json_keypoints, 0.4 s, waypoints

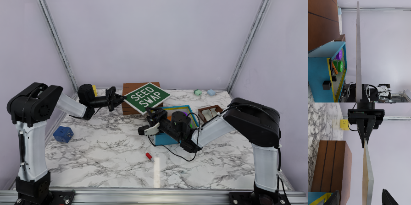R 325 19 160, 70 71 -3, 2 3 100, 52. L 428 148 171, 25 -97 0, 0 0 100, 6. Camera -180 1 658, 76 -1 -64, 0 -100 1
{"right": {"points": [240.8, -66.6, 164.6, 324.1, 18.0, 124.7, 325.6, 20.0, 196.2]}, "left": {"points": [398.5, 264.0, 170.6, 428.4, 147.8, 183.6, 428.3, 147.8, 157.7]}}

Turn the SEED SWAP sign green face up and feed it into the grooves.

{"right": {"points": [258.3, -54.8, 172.3, 343.0, 29.9, 135.4, 343.2, 30.3, 207.8]}, "left": {"points": [398.5, 264.0, 170.7, 428.4, 147.8, 180.8, 428.3, 147.8, 160.8]}}
